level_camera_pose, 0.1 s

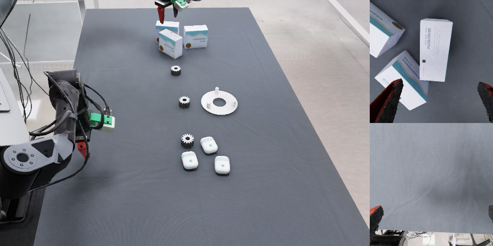R -258 717 629, 5 100 7, 11 6 -99, 99. L -45 649 1266, 1 100 2, -66 2 -75, 76. Camera 820, 3 71 71, 100 -4 0
R436679407505600507511506401099 L489662566501600502434502425076

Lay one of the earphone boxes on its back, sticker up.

L492665567500600500432501427076
